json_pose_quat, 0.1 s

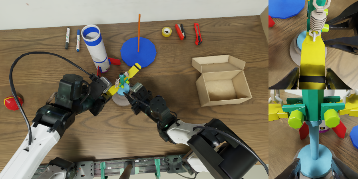R 303 -16 127, 71 65 -26, 67 -74 -1, 35. L 273 73 186, 43 -56 -71, -76 -65 6, 29. Camera 54 -25 835, 34 -2 -94, -7 -100 0
{"right": {"position": [0.303, -0.016, 0.127], "rotation": [0.222, -0.741, -0.286, -0.566], "gripper": 0.035}, "left": {"position": [0.273, 0.073, 0.186], "rotation": [0.184, 0.843, -0.377, 0.336], "gripper": 0.029}}

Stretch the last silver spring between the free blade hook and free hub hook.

{"left": {"position": [0.274, 0.075, 0.186], "rotation": [0.167, 0.858, -0.346, 0.341], "gripper": 0.019}}
